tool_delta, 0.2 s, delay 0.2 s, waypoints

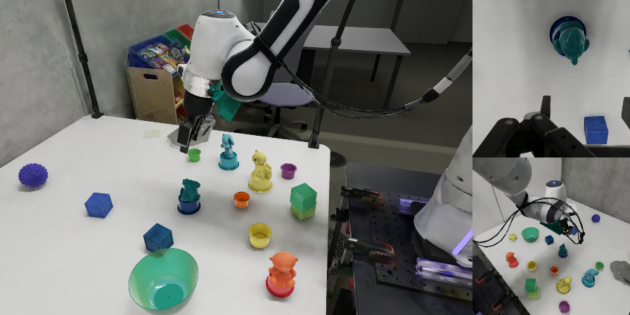R -130 418 696, -27 96 8, -26 1 -97, 68. Camera 659, 0 55 83, 100 0 0

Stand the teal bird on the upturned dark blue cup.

R502500495500501499499
